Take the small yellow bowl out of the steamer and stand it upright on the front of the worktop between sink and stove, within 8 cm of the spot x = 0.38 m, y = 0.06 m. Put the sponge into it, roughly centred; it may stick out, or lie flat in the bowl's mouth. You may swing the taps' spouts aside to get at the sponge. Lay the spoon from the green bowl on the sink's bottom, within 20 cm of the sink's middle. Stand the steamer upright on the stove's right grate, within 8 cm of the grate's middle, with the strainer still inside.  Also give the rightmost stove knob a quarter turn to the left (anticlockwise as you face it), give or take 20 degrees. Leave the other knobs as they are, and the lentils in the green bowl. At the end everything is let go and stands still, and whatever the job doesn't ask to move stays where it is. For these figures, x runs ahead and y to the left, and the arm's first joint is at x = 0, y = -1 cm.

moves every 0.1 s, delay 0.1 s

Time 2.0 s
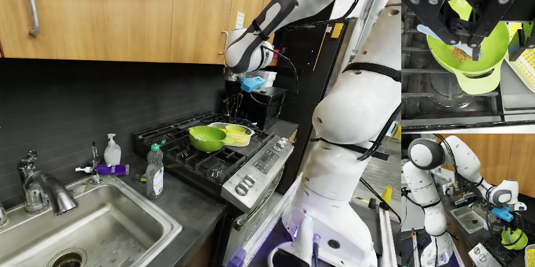C523 R538570457509599512438516424038e584445360

R510523552504504496495
R509523552504504496493
R509524552504504496500
R509524553504504497500
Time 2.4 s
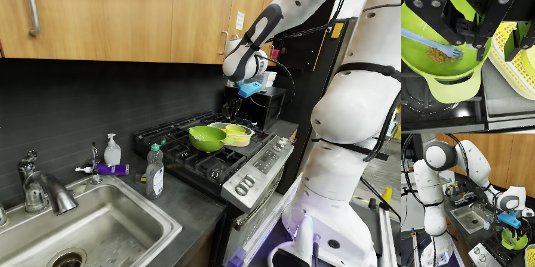C523 R542577469513598514435519426029e577448371

R510525553504503497500
R510525553504503497500
R510524551503503497500
R506517540503502498500
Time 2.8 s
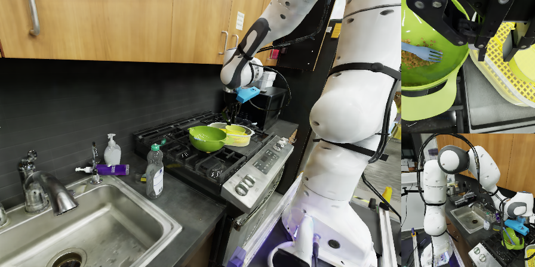C523 R544584479515598516434522429027e571452380

R505515537502501498500
R504513534
R504512533
R503510529
